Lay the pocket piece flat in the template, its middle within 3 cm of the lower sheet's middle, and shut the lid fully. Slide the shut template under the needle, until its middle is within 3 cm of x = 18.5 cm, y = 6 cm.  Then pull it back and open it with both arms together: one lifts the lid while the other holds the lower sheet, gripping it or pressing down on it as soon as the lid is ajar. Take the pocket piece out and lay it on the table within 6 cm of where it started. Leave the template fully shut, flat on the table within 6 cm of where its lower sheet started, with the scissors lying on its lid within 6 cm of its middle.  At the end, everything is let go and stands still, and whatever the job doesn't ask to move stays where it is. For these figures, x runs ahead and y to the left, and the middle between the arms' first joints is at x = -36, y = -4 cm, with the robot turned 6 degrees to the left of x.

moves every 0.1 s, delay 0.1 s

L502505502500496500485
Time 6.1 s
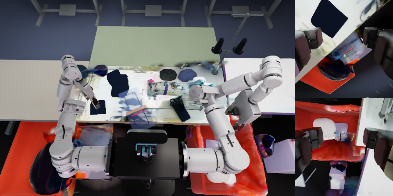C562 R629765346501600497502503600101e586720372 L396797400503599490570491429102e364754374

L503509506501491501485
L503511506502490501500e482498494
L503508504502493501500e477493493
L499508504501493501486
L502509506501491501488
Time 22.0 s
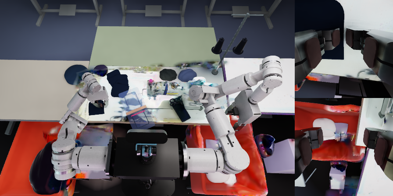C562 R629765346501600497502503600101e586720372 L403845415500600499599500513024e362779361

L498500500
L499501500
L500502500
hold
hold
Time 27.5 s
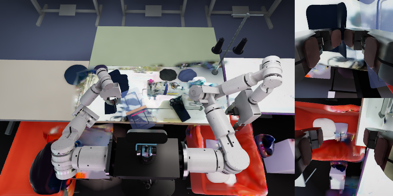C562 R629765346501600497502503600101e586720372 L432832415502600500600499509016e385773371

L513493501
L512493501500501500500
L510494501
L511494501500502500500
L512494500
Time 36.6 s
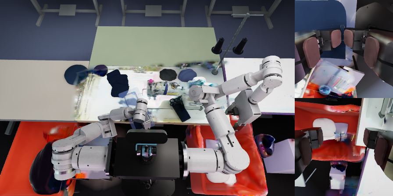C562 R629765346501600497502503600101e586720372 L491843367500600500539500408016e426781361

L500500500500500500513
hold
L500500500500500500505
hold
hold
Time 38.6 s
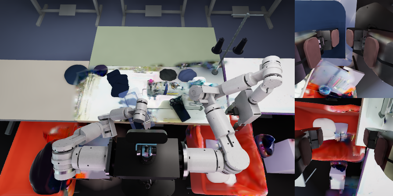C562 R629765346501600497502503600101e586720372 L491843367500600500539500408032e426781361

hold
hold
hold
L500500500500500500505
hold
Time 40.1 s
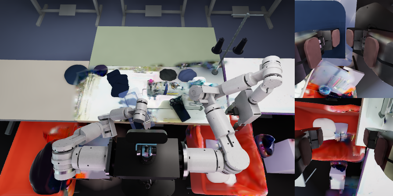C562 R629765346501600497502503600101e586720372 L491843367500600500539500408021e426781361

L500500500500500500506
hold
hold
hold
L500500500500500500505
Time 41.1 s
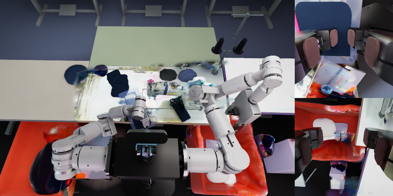C562 R629765346501600497502503600101e586720372 L488838373501600499539499408041e424778364

L483481526500500500507
L484481526500500500507
L487487520500498499505
L490493512499498498507e484492509
L491494509499498498500e483493508
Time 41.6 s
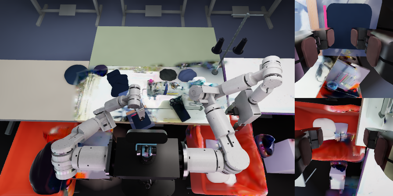C562 R629765346501600497502503600101e586720372 L480831384501600498540498408049e419772369

L489495510499497498500
L493496507
L492497506499497497500
L490498507498494494500
L488498507497493494500e472504501
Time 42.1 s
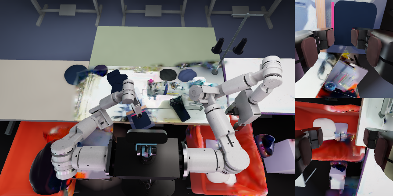C562 R629765346501600497502503600101e586720372 L476828389507600497546494411049e411771371

L489498506497494495500e474500502
L488498507498494495500
L488498507498493494500
L487499507497493493500
L490499505497494495500
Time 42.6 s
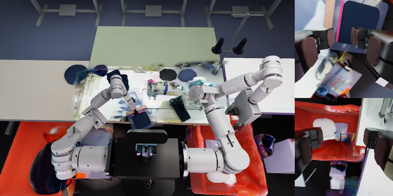C562 R629765346501600497502503600101e586720372 L470827392519598493555483418049e399774371

L490499505498494495500
L488499506497493494500
L487499507497493494500
L490499506498494495500
L490499505498494495500e481506493
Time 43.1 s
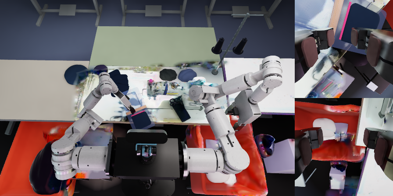C562 R629765346501600497502503600101e586720372 L465826396530595490562473426049e389779368

L488498506497494494500e479506492
L486498507497493493500
L489499505498494494500
L489500505497494495500
L488499507497493494500
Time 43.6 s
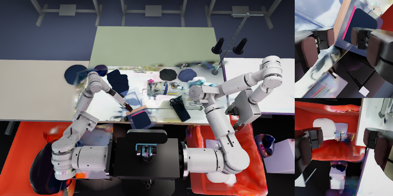C562 R629765346501600497502503600101e586720372 L460825399542590489566462435049e380783363

L487499507497493493500
L489499505498494495500
L490500506498494496500
L489501508497494494500
L488501508497493494500
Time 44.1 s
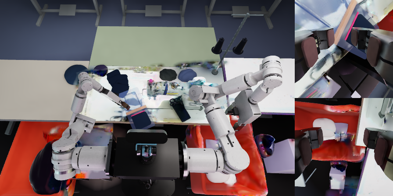C562 R629765346501600497502503600101e586720372 L454825402553585490568451445049e374786358

L488501507497493495500
L489502507498496494500
L489504508499497493500
L489504509498496493500
L489504508498496492500
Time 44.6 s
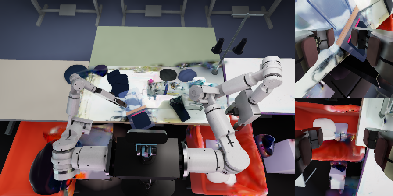C562 R629765346501600497502503600101e586720372 L449826407563577491566441454049e369790353

L492503506499498495500
L492504506499498496500
L491505508499498494500
L489506509498497493500e499504494
L490506509498497493500e500504495
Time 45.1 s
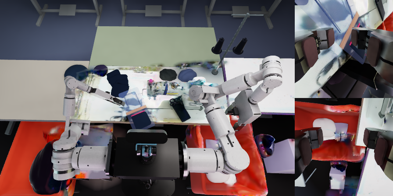C562 R629765346501600497502503600101e586720372 L444828411572569493561433458049e365792349

L491505509499497493500
L491505508499498494500
L492505508499498494500
L493504507499498495500
L493504506498498496500
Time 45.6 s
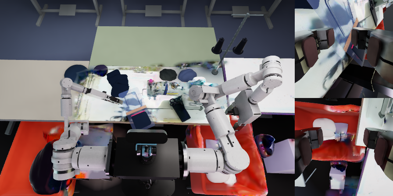C562 R629765346501600497502503600101e586720372 L441831415580560494554425462049e364792347

L494504506499498496500
L495503505500499496500
L495503504499499497500
L496503504499499497500
L498504502
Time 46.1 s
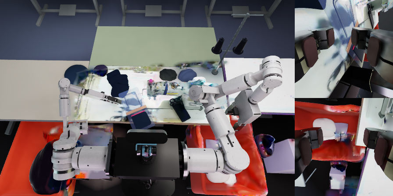C562 R629765346501600497502503600101e586720372 L439833417584555494549421465049e363792347

L500504502
L501504502
L501504501
L501504501500499499500
L501503501
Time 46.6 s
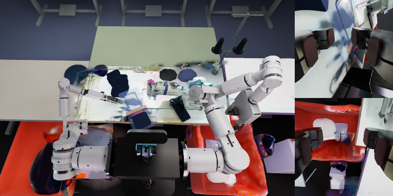C562 R629765346501600497502503600101e586720372 L439834419584554495549420464049e363792347

L501503500
L501503501
L501503500
L501502500
L500502501
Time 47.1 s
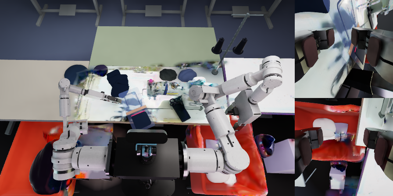C562 R629765346501600497502503600101e586720372 L439835419584553496549420465049e363792347

L500502501
L501502500
L501502500
L501502501
L500503501499500499500
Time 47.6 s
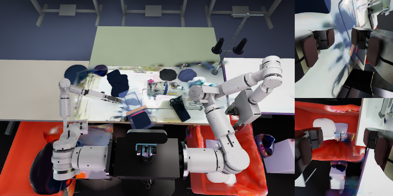C562 R629765346501600497502503600101e586720372 L439836420585553496549420465049e363792347

L500503501
L501501501
hold
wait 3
L506501501
L512501503
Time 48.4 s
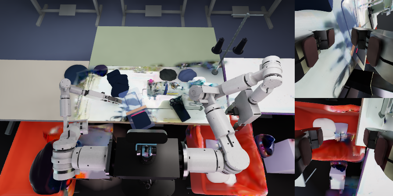C562 R629765346501600497502503600101e586720372 L440838420585552495548419466049e364792347

L514500503
L509499502
L509500501
L512500503
L514500503
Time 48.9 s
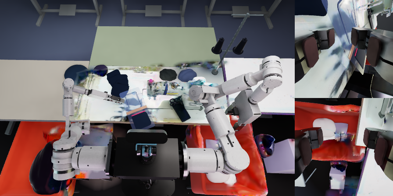C562 R629765346501600497502503600101e586720372 L446838421585552495548419466049e367793348

L509500502
L508496501504501498500
L511492501507502497500
L509487498510504495500
L505483496513506493500
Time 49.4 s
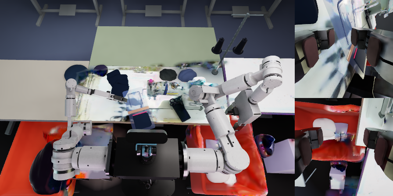C562 R629765346501600497502503600101e586720372 L452835421587549497543421456049e369795346

L503482494515506493500
L503482492515505494500
L504484490515504495500
L505485489516504494500
L505486488516504494500
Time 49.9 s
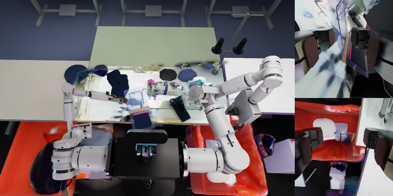C562 R629765346501600497502503600101e586720372 L454825418593537501527434430049e369800340

L506485488516504495500
L506487487516504496500
L506490486516504496500
L506492485516504495500
L507491485516504495500
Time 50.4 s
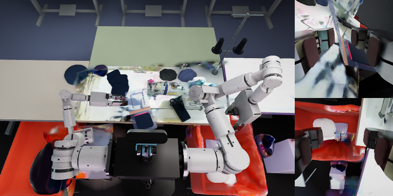C562 R629765346501600497502503600101e586720372 L457818411596526503515457411049e372805332

L507493486514503496500
L505496488513502497500
L504497490511502498500
L505497490510502498500
L506496489512502497500
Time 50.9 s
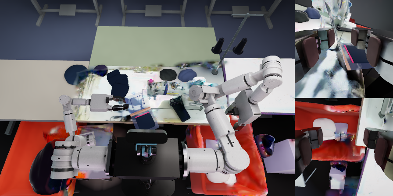C562 R629765346501600497502503600101e586720372 L460815404598519504508479402049e375809325

L504497490510501498500
L504499489510501499500
L506499488512502498500
L506499489511502498500
L505499489510501499500
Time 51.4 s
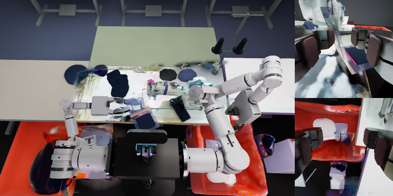C562 R629765346501600497502503600101e586720372 L463814398599514504504501400049e379812319

L505500488511501500500
L506500487512501500500e514505490
L504500492506501499500e512503495
L504501493506501499500
L505502490510501500500
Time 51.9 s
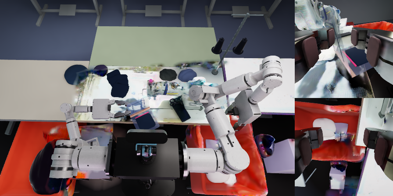C562 R629765346501600497502503600101e586720372 L465814393599511504502518402049e383814313

L506502488511501500500
L503501492506500500500
L503502492506500499500
L505503490510501499500
L506504488511501500500
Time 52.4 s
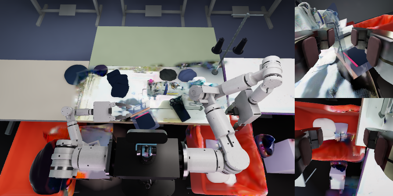C562 R629765346501600497502503600101e586720372 L467815388599509504501535406049e386816309

L504503492507501500500
L504504492506501500500e511501496
L505504490509501500500e514502493
L505504489510500500500
L504504491507500500500
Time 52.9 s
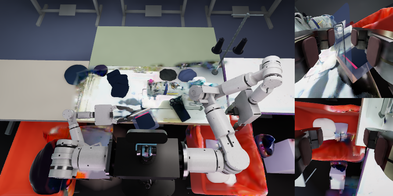C562 R629765346501600497502503600101e586720372 L469817382600508504500551414049e391817304

L504505491506501500500
L505506490508501501500
L505506489509500501500
L505505490508500501500
L505507490508501501500
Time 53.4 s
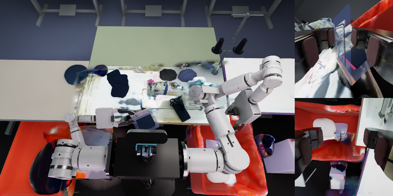C562 R629765346501600497502503600101e586720372 L472820377600508505499563423049e393817298

L505508490509501500500
L505509490508501500500
L504509490508501501500
L504509490508502501500
L505509490508502501500
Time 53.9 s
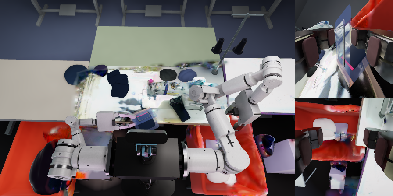C562 R629765346501600497502503600101e586720372 L473824373600508504497576435049e395818294

L505509491508501501500
L504509491508501501500
L502511491501504503500e488500502
L500512492494507506500e481500514
L498512493494508507500
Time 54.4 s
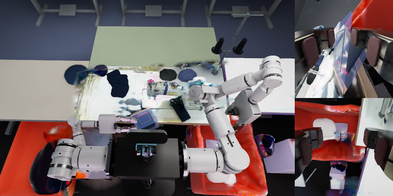C562 R629765346501600497502503600101e586720372 L475830366599512497489578439049e394818294

L498511495494508506500
L499512494494508507500
L499511494494508507500
L494507495496505504500
L488504496498502502500
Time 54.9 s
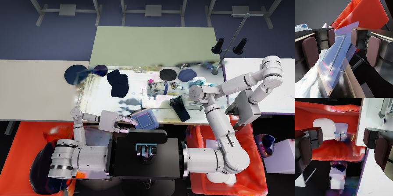C562 R629765346501600497502503600101e586720372 L474835364596522482472570435049e388817304

L487504496498502502500
L487504496499502502500e496498507
L489503497499501501500e498499505
L489501498
L487500497
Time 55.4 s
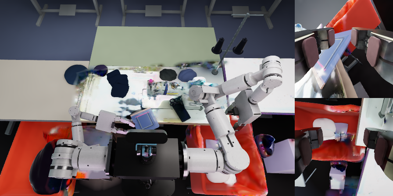C562 R629765346501600497502503600101e586720372 L468837361595524479468567433049e384816306

L485501497
L486501498
L486500497
L487500497
L488501498
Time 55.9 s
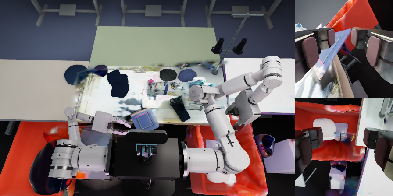C562 R629765346501600497502503600101e586720372 L460837360595524479468567433049e380816306

L492501499
L491481502e499498509
L487460505e496496516
L491473506
L497494503
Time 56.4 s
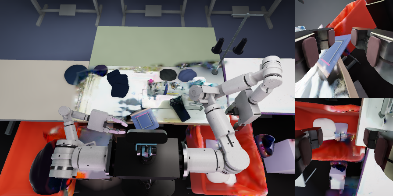C562 R629765346501600497502503600101e586720372 L455827362595524480469568434049e378815309

hold
hold
L505500499496500507507
L509500499493500514507
L511500497492503514505
L511499498491505513506
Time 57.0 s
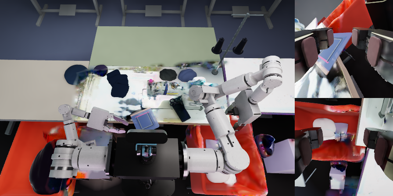C562 R629765346501600497502503600101e586720372 L457828361590537476458555428057e379813315

L512498499490505513507
L512499499490504513508
L512499499491504515506e516489537
L511499499491503516507e520487538
L512497499492502516506
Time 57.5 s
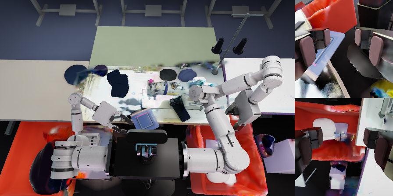C562 R629765346501600497502503600101e586720372 L463828359574554461441525423067e384808332

L512499498493502517507
L512500498495501518506
L511500499496499518507
L510500499497498517506
L510501498498498516506
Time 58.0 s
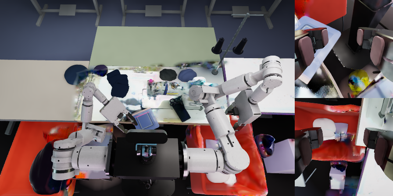C562 R629765346501600497502503600101e586720372 L468828358553572455438496421082e393800347

L510501498503505509500
L510501497508513503500
L508503498509515502507e500487516
L508503498509516502508e497486517
L505505498508516503500
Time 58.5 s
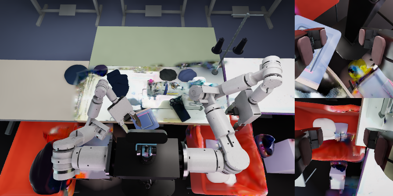C562 R629765346501600497502503600101e586720372 L473829356537582456424499435084e400794355

L506504498507515502500
L507504497507516502507
L507505498508516502507e503484515
L506505498508516502500e500482516
L504505499508516503505
